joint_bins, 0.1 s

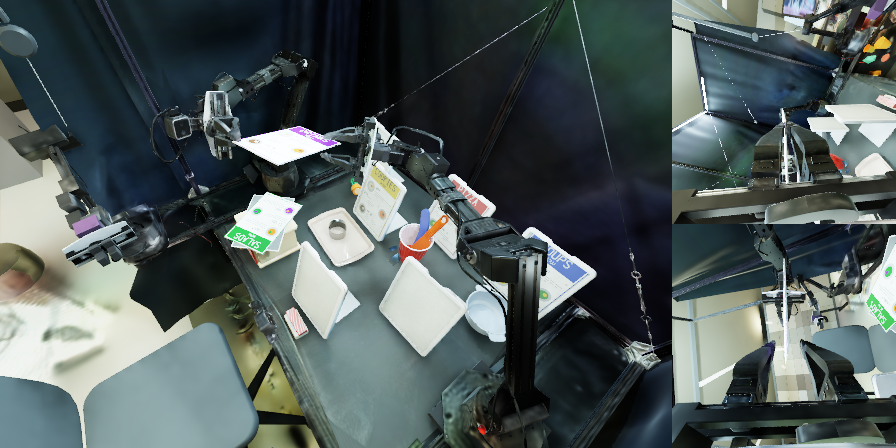R joints -21 33 -28 101 73 6, 5 147 374, -78 61 14, -26 -11 -96, 35. L joints -81 -35 43 99 80 -26, -174 222 417, -4 -99 13, -27 -11 -96, 1. Camera -306 -332 772, 37 53 -77, 82 -58 0

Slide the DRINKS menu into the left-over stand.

128 127 130 128 128 127 150 128 128 128 128 128 128 0
